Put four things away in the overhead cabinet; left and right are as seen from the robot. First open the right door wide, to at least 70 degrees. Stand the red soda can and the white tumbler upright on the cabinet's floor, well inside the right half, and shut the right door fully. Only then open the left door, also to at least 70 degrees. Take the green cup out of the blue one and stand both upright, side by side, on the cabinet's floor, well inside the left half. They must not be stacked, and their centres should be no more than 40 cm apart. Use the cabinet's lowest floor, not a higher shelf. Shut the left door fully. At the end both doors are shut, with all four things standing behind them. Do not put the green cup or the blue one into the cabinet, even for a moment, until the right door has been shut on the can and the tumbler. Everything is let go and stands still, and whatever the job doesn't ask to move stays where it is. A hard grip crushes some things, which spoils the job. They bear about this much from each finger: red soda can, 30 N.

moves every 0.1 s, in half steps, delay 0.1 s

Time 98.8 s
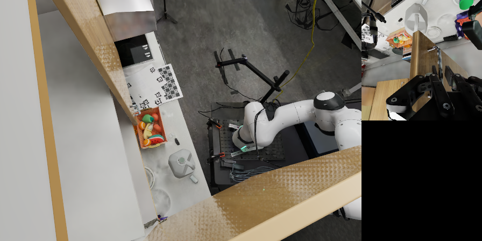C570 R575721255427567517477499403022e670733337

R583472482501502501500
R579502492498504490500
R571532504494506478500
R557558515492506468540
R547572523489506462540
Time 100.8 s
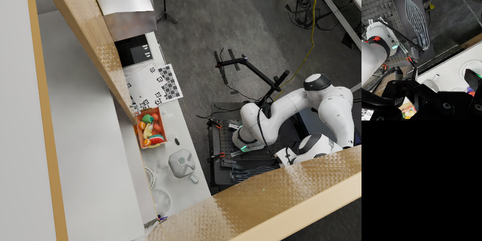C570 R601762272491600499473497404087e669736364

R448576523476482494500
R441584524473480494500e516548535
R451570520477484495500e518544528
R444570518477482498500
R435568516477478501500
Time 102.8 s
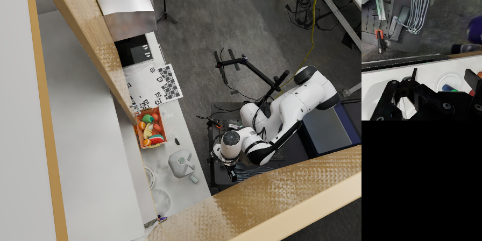C570 R560801278513594468525466409087e650717363

R410536478489472509500
R400536474486470509500
R417530480489476506500
R416532472489476506500
R413532467489472509500
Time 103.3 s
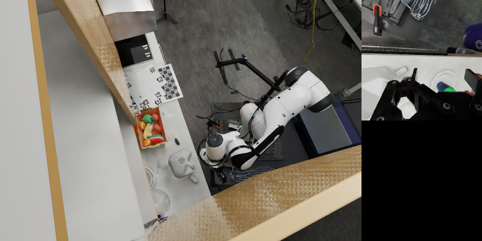C570 R547807274516592466539462416087e633706355

R406534460488470510500
R423528465489476509500
R423530460489474509500
R418530455488472510500
R411530449485468513500
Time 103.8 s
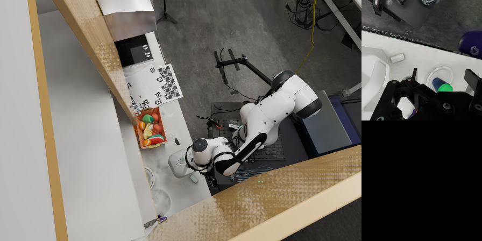C570 R534812269520591464553459426087e615700346

R425526460488476510500
R424528455488474510500
R421528453486472512500
R412526444483468515500
R430522458488476513500
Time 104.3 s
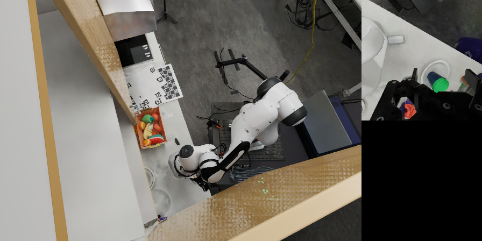C570 R522816261523589461566456439087e598700338

R428524454488476513500
R427524450486474515500
R422522443485470516500
R416524437481468517500
R415526433481464517500
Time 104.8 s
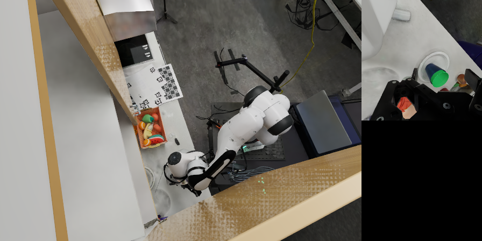C570 R511821252526588459577456454087e585703330

R423524438482468516500
R425522434479466516500
R430520428476462516500
R446512441479468513500
R450512439475466515500
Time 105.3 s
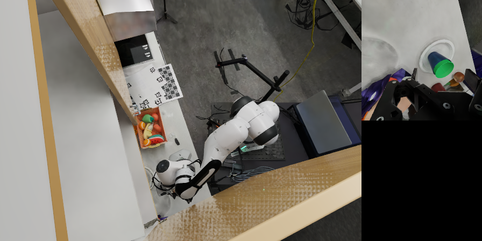C570 R499826241527585455588459475087e571710321

R452512438471462516500
R457510437467460518500
R462510439462460519500
R475508445459460519500
R487506452459460519500
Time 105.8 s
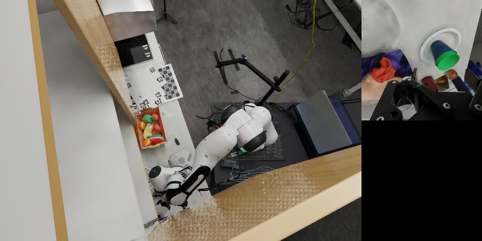C570 R493830230531580448594466503087e562716316

R502502460457462520500
R510500466455464518500
R522498474454466517500
R529496478454466517500
R535496484455470515500
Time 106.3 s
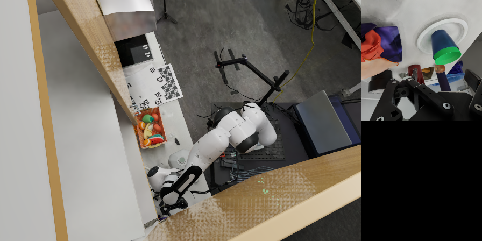C570 R495832222538568437592478532087e556721316

R538496489459474514500
R535498495466478512500
R527496501476486511500
R524496504480490509500
R524496504485492507500
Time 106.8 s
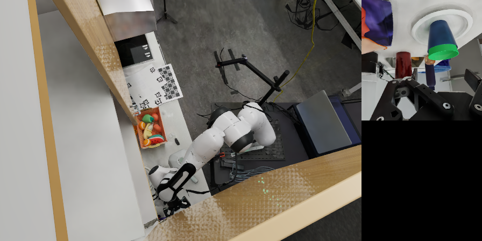C570 R501833219545556430587491548087e552724317

R524498504486492506500
R523500505487494507500
R523500505486494506500
R523500505486494506500e496496518
R517498508489496506500
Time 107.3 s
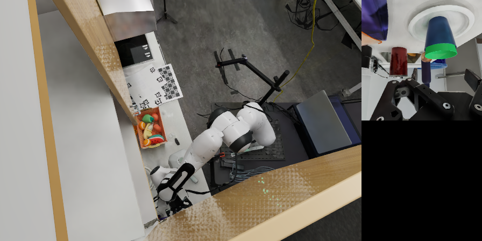C570 R504834218547552429585495553087e551725317

R510496510492498506500
R506496511494500506500
R506496511497500506500
R507494510497500506500
R507494510
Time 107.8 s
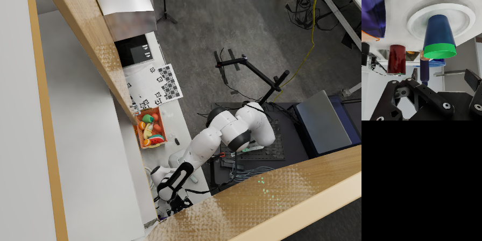C570 R506835218548549428584497554087e550726319

R504496510
R502496510
R502494507
R502494504
R501494501
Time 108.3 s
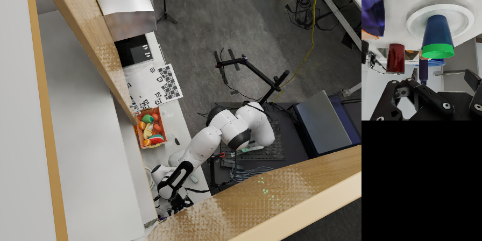C570 R506834219548549427584499554087e550725320

hold
hold
R499504499
R499504499
R497504497
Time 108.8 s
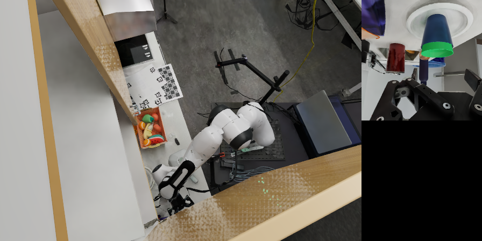C570 R507834219547550427584500554087e551724320

R497504497
R497504497
R497504497
R497504497
R497504497
R497504497
R497504497
R497504497
R497502497
R497502497
R497500497
R496500496
R497498497
R497500497
hold
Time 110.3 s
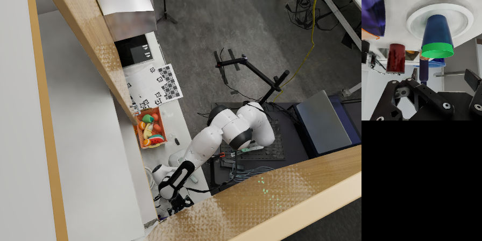C570 R506834219547550427584500554087e551724320

hold
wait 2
R510522490
R519544480
R525556468
R529556461
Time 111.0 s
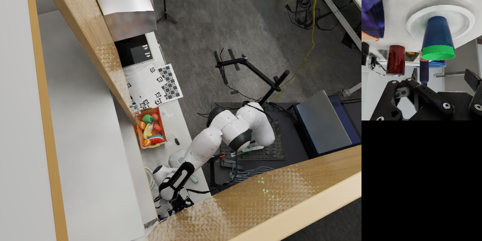C570 R507837218547550427585499553087e550725318

R526544461
R520530461
R515518467
R512510473496498504500
R509508479496498504500
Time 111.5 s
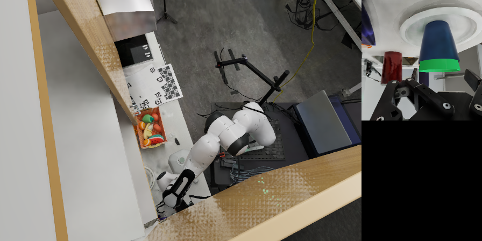C570 R512845211547550428584497553087e548729314

R509506481496498504500
R508506483
R508504486
R507504487
R505502489
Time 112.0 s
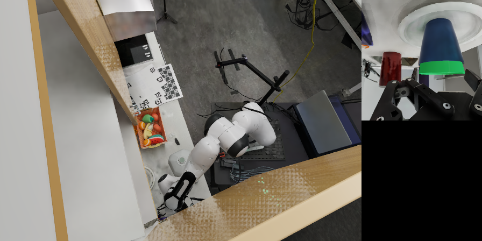C570 R514846208548551428584497554087e548731313

R503502491
R503500494
R501500496
R501498496
R501498496494500503460
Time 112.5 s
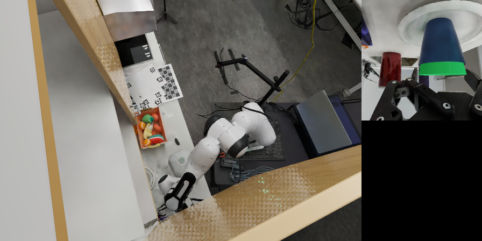C570 R514847208547551428584497554087e548731312

R501498499496500502460
R500498500497500500460
R500500503499500501460
R499500504500500500460
R500500503500500500460
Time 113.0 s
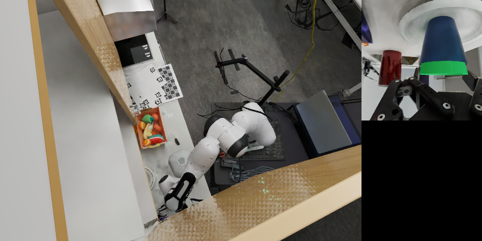C570 R514846207547550427584499554081e547731312

R502500504
R503500503
R503500503
R503500503
R503480503
R503462503
R503426503
R503394506
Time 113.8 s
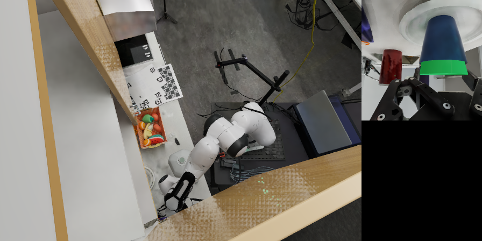C570 R514845206547549427584500554081e548730313

R506376508
R513370512
R519404518504498496490
R522442523506498494490
R523472525506496494490
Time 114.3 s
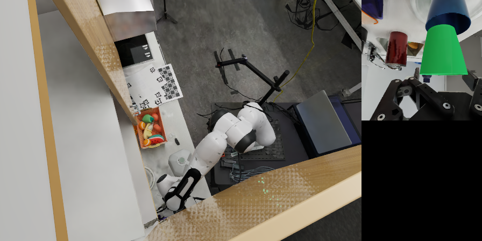C570 R512828204545549425585503553081e554723316

R522488521507496493490
R519490518506496494490
R517488517506496494490
R512486514504498496490
R507486510
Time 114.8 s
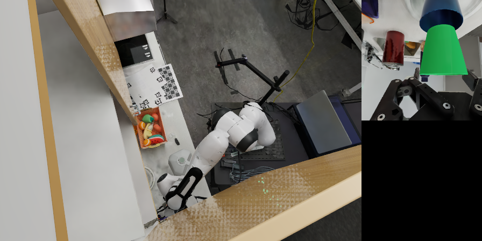C570 R514827206546549426584501554081e555721317

R504490507
R502496504
hold
hold
R499504499
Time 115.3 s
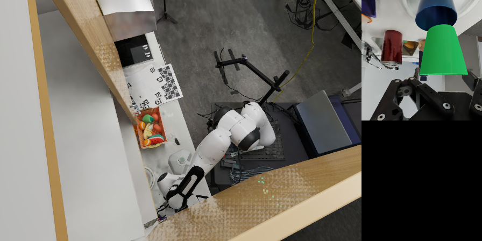C570 R515825207547550427584499554081e557720317

R500504497
R498502496
R498502496
R498502496
R498502496
R498502496
R498502496
R497500497
R497500497
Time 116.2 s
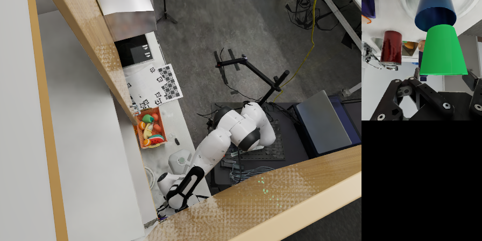C570 R515825208547550427584499554081e557719318

R497500497
R497500497
R497500497
R487478507500508500490
R478456518500516500490
R464418535500528500490
R457388551500538500490
R458368568500546500490
R461362579503548500490
R464364584506550500490
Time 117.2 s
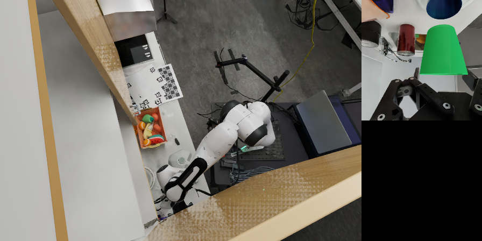C570 R505809212535548419592500540081e565713322

R465368586506552500490
R467370584506552500490
R468374583506552500490
R468374583504552498490
R467376582504552498490
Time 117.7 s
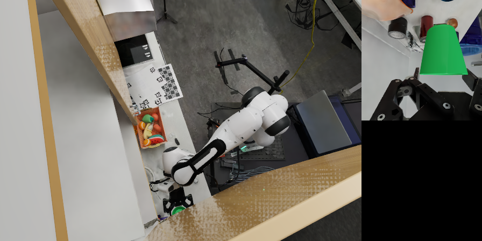C570 R496782224511549413599500512081e585703331

R467376582501554499490
R467378582501554499490
R467378582501554499490
R468380583503554497490
R470382584504554498490
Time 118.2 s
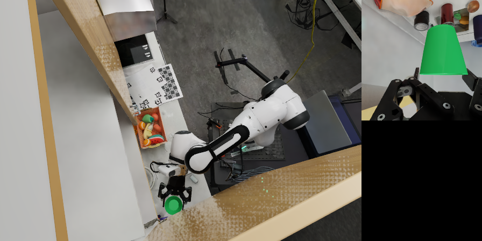C570 R487756236485548414598500482081e604700336

R471382586504556498490
R474384583504558498490
R475384578504560498490
R472394567504558498490
R466402559504556498490
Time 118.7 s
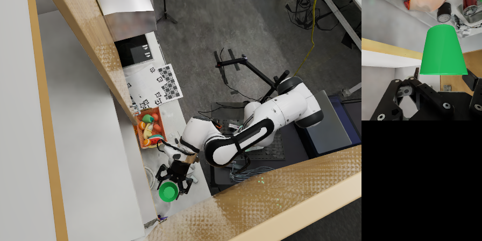C570 R482731250458549423587499451081e619701338

R447424541503550500490
R429442529503544500490
R407466511503534500490
R391482499500526500490
R379490488500520500490
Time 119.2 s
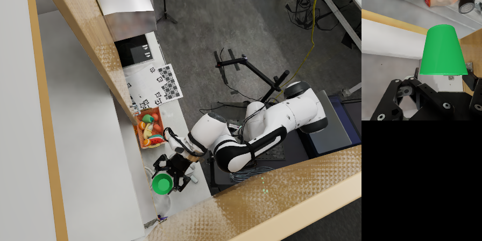C570 R475716256440550438572500430081e623702333

R401496486499514499490
R399498481497510500490
R398498477497508500490
R388498473499506501490
R406498477497506503490
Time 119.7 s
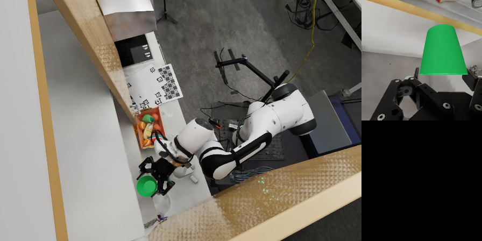C570 R459717254436551443567500426081e609701331

R405498476496504502490
R410500475496504502490
R415498477496502502490
R422498478493502502490
R430500481493502502490
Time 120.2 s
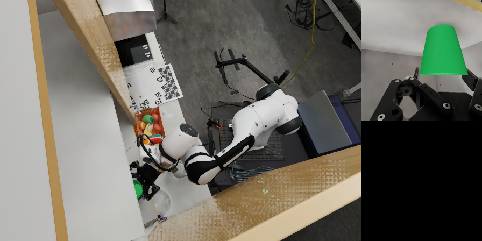C570 R446718251436552444566501425081e595701331

R440500485494502503490
R450500486494502503490
R459498488494502503490
R469496490496502502490
R474500492
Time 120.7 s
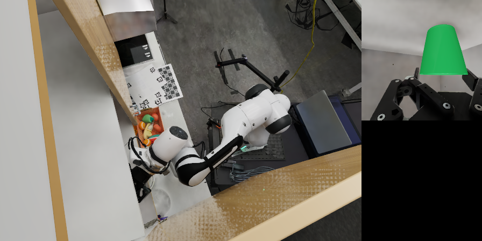C570 R438720249436552443566500425081e586702332

R479506491
R481506493496502502490
R484506493494502503490
R486506495494502503490
R489504495
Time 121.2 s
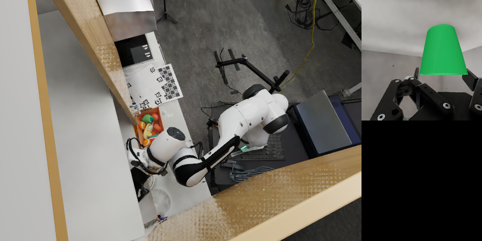C570 R437721249436552443566500425081e583703332

R490502496
R490500496
R491500497
R491500497
R491500497
R493502499
